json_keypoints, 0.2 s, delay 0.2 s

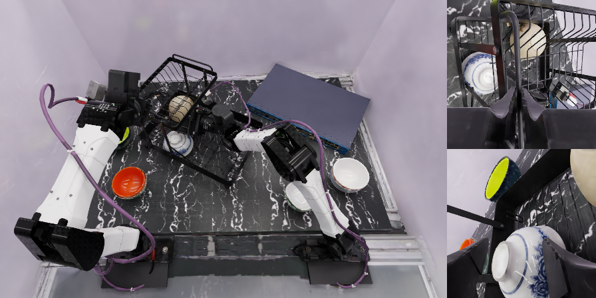R 420 204 96, 37 92 -12, 55 -31 -78, 61. L 351 273 281, 71 28 -65, 70 -41 59, 6. Camera -126 25 850, 51 2 -86, 0 -100 -2
{"right": {"points": [376.4, 93.6, 110.3, 398.3, 217.1, 127.8, 442.6, 191.6, 65.0]}, "left": {"points": [266.7, 240.3, 359.6, 360.6, 268.1, 289.0, 342.4, 278.7, 273.8]}}

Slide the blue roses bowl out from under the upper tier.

{"right": {"points": [359.8, 74.2, 104.7, 371.5, 199.1, 120.8, 415.5, 177.5, 57.5]}, "left": {"points": [265.8, 237.8, 341.9, 351.2, 264.3, 261.3, 336.5, 273.1, 251.0]}}
